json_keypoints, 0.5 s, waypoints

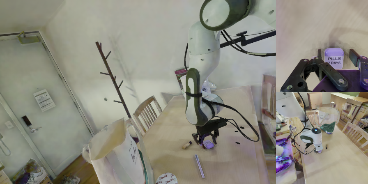R 429 -174 20, -2 1 -100, 82 57 -1, 66. Camera 258 520 623, 56 -80 -24, -81 -46 -37
{"arm": {"points": [431.4, -175.3, 139.7, 393.7, -198.0, 20.0, 464.7, -149.4, 19.4]}}

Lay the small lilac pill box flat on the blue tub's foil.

{"arm": {"points": [432.2, -178.5, 135.2, 396.8, -204.1, 15.4, 466.8, -153.5, 15.0]}}
